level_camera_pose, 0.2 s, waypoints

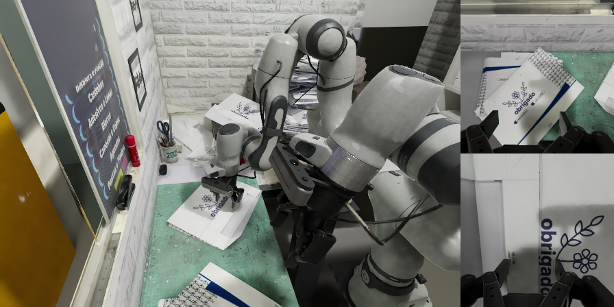R -19 766 802, -7 100 4, -89 -8 45, 70. L 95 418 325, -45 89 -7, -14 1 99, 88. Camera 810, 0 55 84, 100 0 0
R495691450493600504411492545070 L524605331455589493486501599088

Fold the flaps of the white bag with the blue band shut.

R503687447496600503411495545077
